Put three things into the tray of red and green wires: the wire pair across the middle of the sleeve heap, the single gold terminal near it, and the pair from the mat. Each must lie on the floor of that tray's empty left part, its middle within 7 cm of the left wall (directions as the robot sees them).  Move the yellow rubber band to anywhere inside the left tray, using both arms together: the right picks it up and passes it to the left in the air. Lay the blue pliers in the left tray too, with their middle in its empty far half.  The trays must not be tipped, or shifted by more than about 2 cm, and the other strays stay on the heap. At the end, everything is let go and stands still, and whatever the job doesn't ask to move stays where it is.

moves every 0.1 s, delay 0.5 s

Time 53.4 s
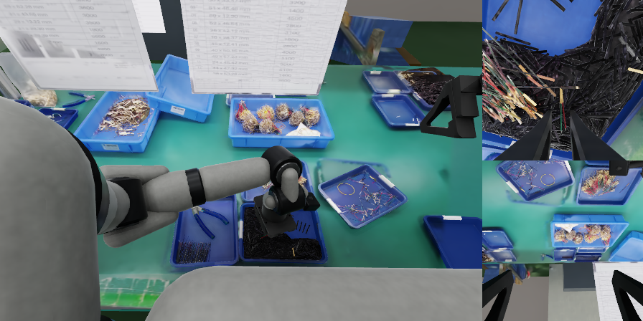C547 R575553316496584554400498497090e619552235 L520643321499600499532499405016e455574297

L503505499
L504503499
L503503499
L503503499
L503503499
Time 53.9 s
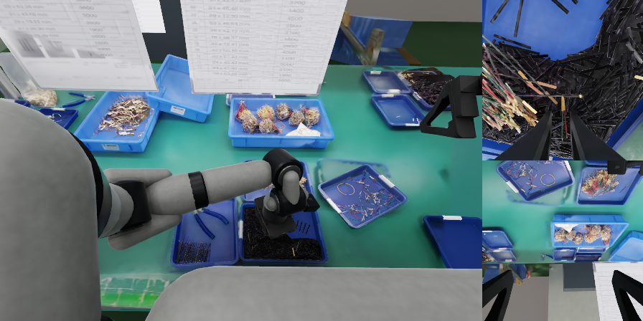C547 R575553316496584554400498497090e619552235 L520646321499600499533500406016e456575297

L503503499
L503502499
L503502499
L503502499
L503503499
L504504499
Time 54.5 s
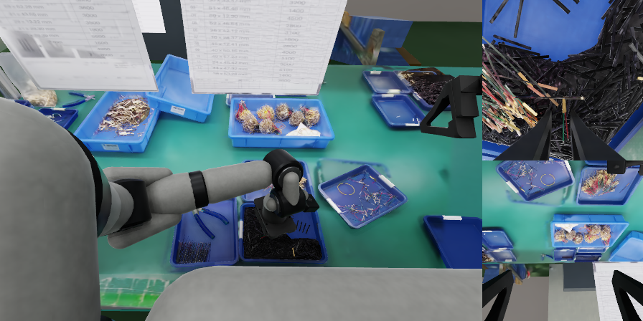C547 R575553316496584554400498497090e619552235 L520646321499600500533500406016e456575297

L503503499
L503503499
L503503499
L502503499
L502503499
L502503499
L502503499
L502503499
L502503498500500499484
L502503499500500499484
L501503499500500500495
L500504498
L499505498
L499505498
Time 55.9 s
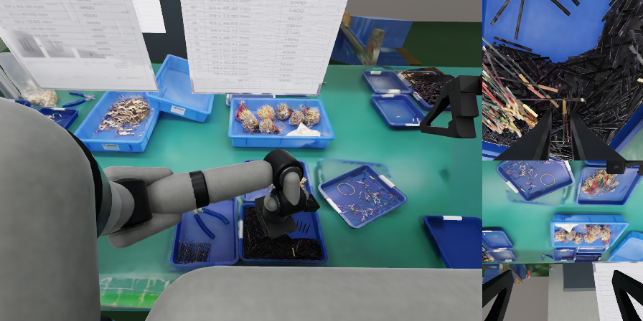C547 R575553316496584554400498497090e619552235 L521646322499600500533500406011e456575297

L499505498
L499505498
L499505498
L498505498
L499505498
L499505498
L499505498
L499505498
L499501498
L498496498
L498496499
L498496502
L498498503
L498498502
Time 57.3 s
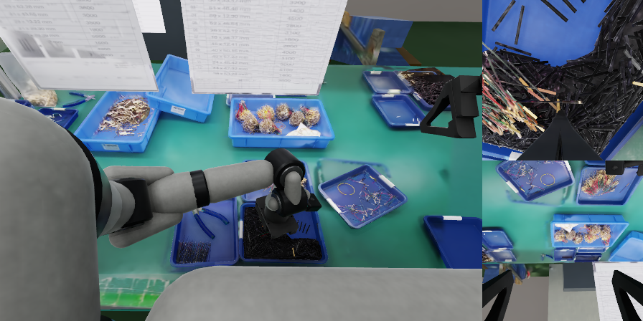C547 R575553316496584554400498497090e619552235 L522645322500600500533500405000e456575297

hold
hold
hold
hold
hold
